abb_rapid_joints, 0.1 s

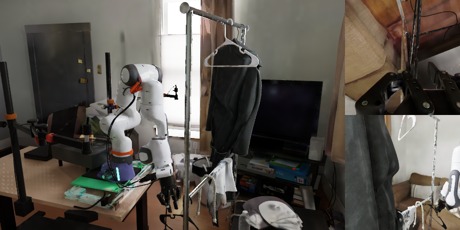R joints -20 21 -7 -162 -4 200 7, 376 -190 310, 27 -15 -95, 50 87 0, 33. Camera 730 -1199 1017, -32 92 -23, 94 33 0
MoveAbsJ [-19.8,20.7,-6.9,-161.7,-3.8,200.5,7.0], vmax, fine, tool0;
g_MoveTo 33.0;

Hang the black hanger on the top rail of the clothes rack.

MoveAbsJ [-20.7,30.4,-5.7,-155.8,-3.6,204.3,7.9], vmax, fine, tool0;
g_MoveTo 29.5;
